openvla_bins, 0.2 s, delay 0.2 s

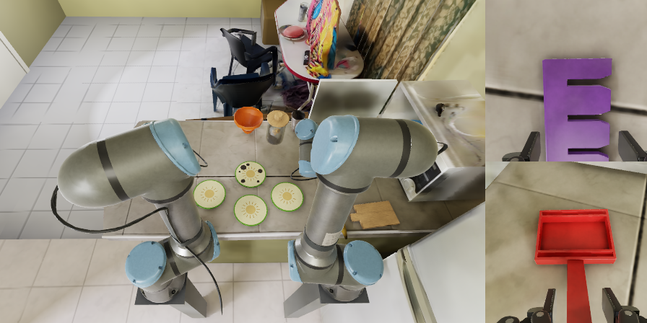R 391 -33 1146, 59 25 77, 36 77 -53, 46. L -316 81 1129, -1 57 82, 99 -13 11, 73. Camera 997, 1 -57 -82

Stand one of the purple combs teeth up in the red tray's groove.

128 128 128 128 128 128 133 128 129 129 128 128 128 213
